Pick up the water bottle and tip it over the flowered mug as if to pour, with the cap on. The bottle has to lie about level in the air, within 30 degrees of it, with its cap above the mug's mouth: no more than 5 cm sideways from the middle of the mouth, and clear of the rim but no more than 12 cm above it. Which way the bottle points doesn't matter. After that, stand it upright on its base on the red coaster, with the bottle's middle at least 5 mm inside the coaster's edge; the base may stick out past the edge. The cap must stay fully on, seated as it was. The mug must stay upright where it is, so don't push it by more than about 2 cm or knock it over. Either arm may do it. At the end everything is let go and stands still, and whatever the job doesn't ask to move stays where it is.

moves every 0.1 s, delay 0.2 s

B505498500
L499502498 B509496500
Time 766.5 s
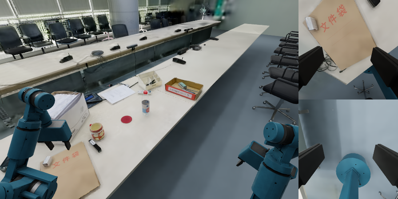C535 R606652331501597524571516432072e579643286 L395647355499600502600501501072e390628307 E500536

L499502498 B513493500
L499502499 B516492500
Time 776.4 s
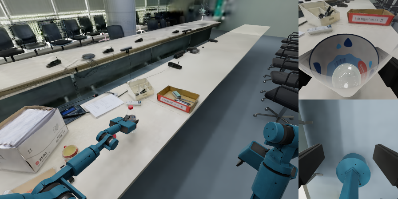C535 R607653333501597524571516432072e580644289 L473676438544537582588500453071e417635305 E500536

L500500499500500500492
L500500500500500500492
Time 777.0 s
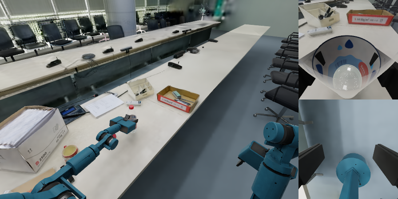C535 R607653333501597524571516432072e580644289 L473675439544537582588501452063e417635305 E500536

L500494500
L500488500
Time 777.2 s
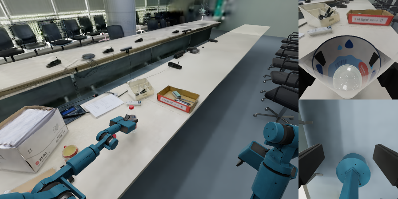C535 R607653333501597524571516432072e580644289 L473675439544537582588501452063e417635305 E500536

L500486500
L500486500
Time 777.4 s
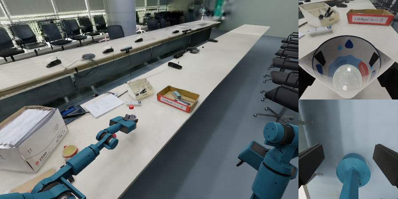C535 R607653333501597524571516432072e580644289 L473674439544538582588501452063e416635305 E500536

L500486500
L500487500e490500503
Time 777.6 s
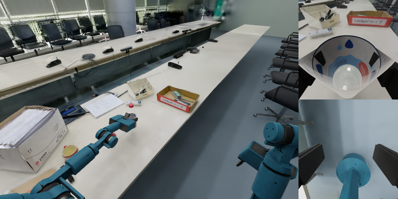C535 R607653333501597524571516432072e580644289 L473671439544537582588501452063e416635305 E500536

L500493500e491499503
hold
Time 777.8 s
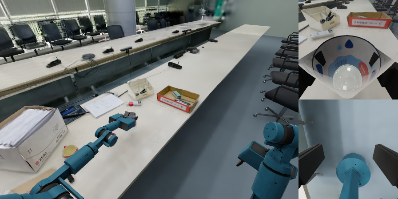C535 R607653333501597524571516432072e580644289 L473668438544537582588500453063e414635305 E500536

hold
hold
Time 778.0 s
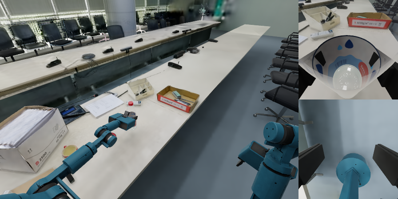C535 R607653333501597524571516432072e580644289 L473668438544538582588500453063e413635305 E500536

L501499498499499498500e501502498
L501499493497497492500e503507491
L498499486494493484500e504514482
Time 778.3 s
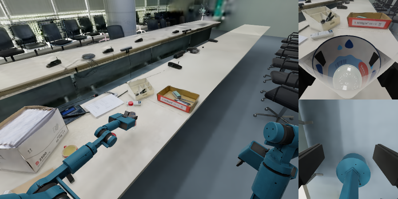C535 R607653333501597524571516432072e580644289 L473668438544538582588500453063e413636305 E500536

L494499480491490477500e505520473
L488499474489488473500e507524465
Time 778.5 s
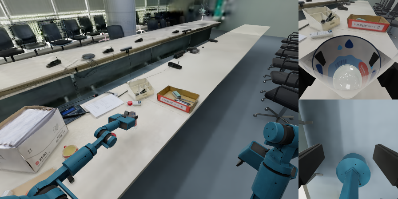C535 R607653333501597524571516432072e580644289 L473666436544536582589491456063e413638302 E500536

L479498470488485469500e509526458
L468498466488483467500e510526452
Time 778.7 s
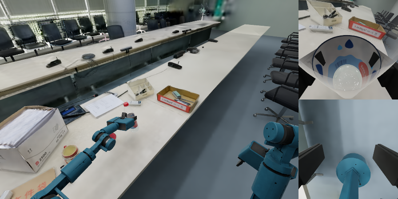C535 R607653333501597524571516432072e580644289 L471666432544534583589470465063e415642296 E500536

L457499462487481465500e510524447
L448501458488480465500e510521445
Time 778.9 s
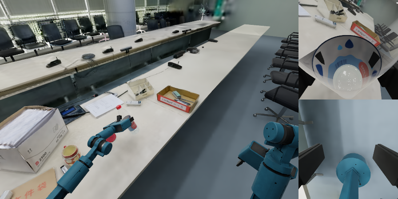C535 R607653333501597524571516432072e580644289 L466665425542532585582446480063e416648286 E500536

L441502455489480468500e510517444
L437502452490480471500e510512446
